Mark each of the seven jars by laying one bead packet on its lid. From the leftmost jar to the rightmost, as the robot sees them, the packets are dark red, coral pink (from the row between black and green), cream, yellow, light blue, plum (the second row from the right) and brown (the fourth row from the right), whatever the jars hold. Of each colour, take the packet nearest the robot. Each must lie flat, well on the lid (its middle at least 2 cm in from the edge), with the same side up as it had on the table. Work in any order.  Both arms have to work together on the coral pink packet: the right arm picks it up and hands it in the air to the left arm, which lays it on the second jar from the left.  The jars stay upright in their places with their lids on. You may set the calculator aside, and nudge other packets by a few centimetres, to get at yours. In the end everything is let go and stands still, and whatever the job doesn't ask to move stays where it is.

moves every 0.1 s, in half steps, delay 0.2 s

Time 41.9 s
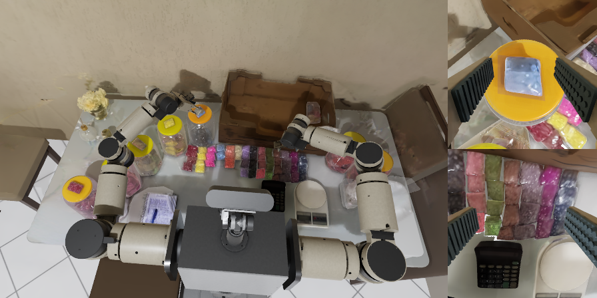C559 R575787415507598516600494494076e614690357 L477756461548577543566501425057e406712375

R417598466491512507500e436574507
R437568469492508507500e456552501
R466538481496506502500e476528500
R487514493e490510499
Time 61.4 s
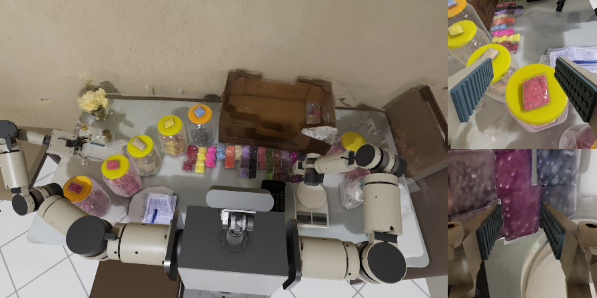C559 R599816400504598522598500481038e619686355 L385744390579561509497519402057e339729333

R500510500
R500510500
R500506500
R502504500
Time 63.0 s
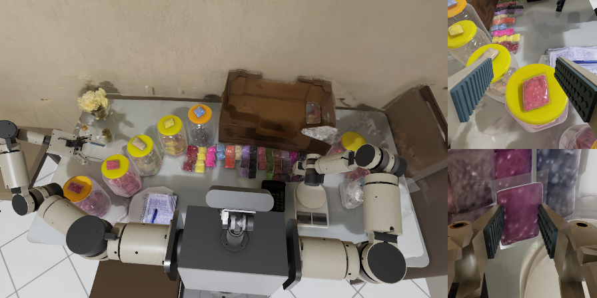C559 R599815400504598522598500481031e620685354 L385744390579561509497519402057e339729333

R500486502
hold
hold
hold
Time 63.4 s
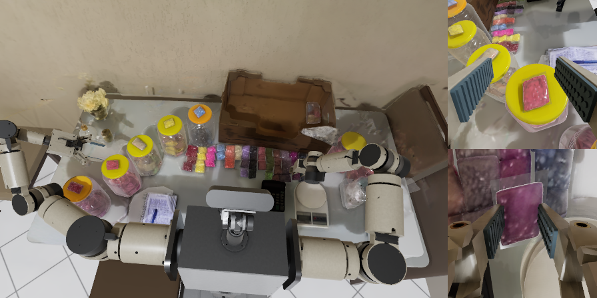C559 R599811400504598522598500481031e622683353 L385744390579561509497519402057e339729333

R516478521504506498490e506492496
R555424566509516493490e521472482
R587370591513526493490e538452469
R588344577512532501490e547446458
R568358547507526508490e543452459
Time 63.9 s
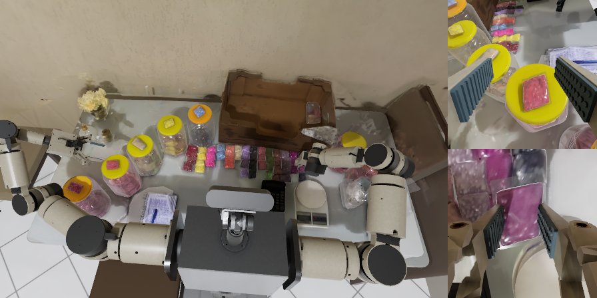C559 R610795412512596526595497470031e626678349 L385744390579561509497519402057e339729333

R538408521503514508490e526470472
R511464507500506504490e509488489
R500494502
hold
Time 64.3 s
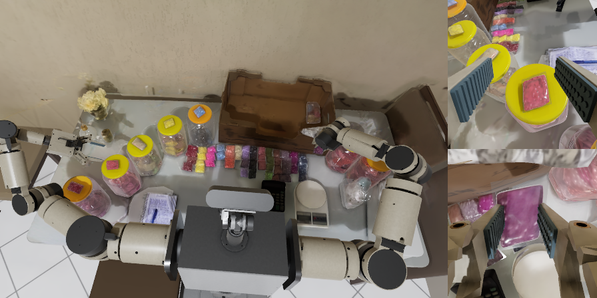C559 R620775418511596527591502458031e632671343 L385744390579561509497519402057e339729333

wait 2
R507494509e506502500
R524476530502500500490e516512505
R550460548504500500490e531520510
R580454552502504500490e539530513
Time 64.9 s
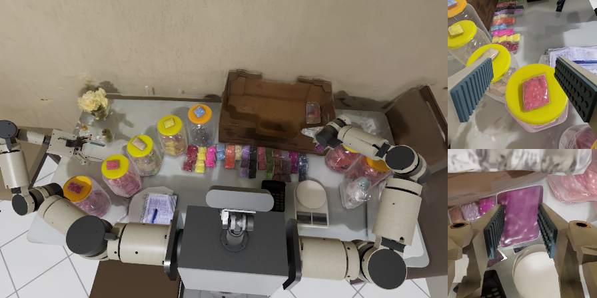C559 R623772421511595528590502457031e634672344 L385744390579561509497519402057e339729333

R609458538498512500490e543538513
R626472514494516502490e545540511
R624488490490518505490e541538509
R602500476488516505490e531532508
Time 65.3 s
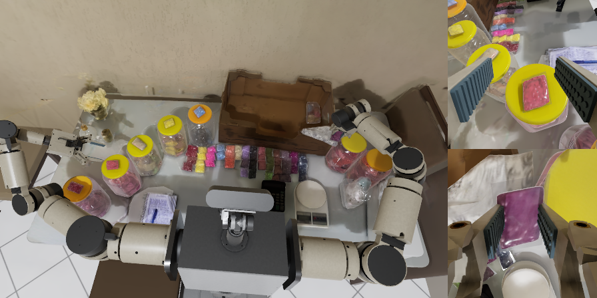C559 R646763429513596525587501451031e642679346 L385744390579561509497519402057e339729333

R561504479492510505490e518520505
R519502492e508508501
hold
hold
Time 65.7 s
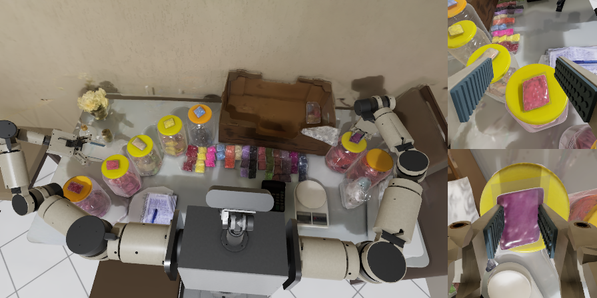C559 R660763425513597519583500444031e648683347 L385744390579561509497519402057e339729333

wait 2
R500510500
R500520500498500498490
R502512498
R500512500
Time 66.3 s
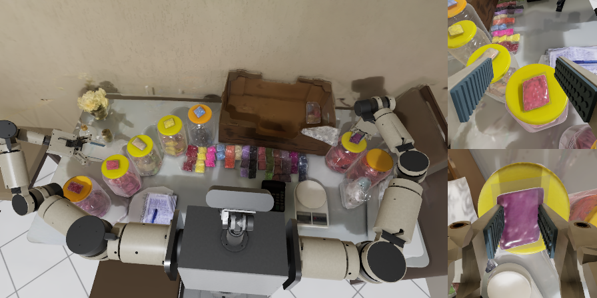C559 R660764425513597519583500444031e648684347 L385744390579561509497519402057e339729333

R500516500e486492501
R500514500e482490501
R504506500
R500506500
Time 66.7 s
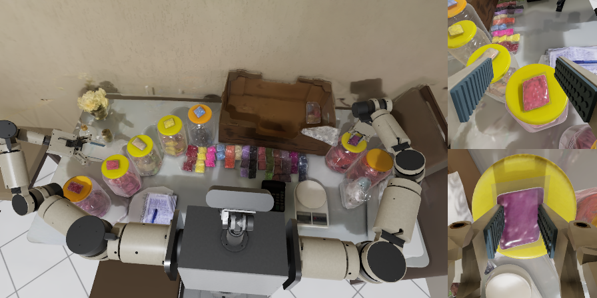C559 R660768425513598518583499444031e646684348 L385744390579561509497519402057e339729333

R500502500500500500520
R500500500500500500520
R500500500500500500517
R500500500500500500505
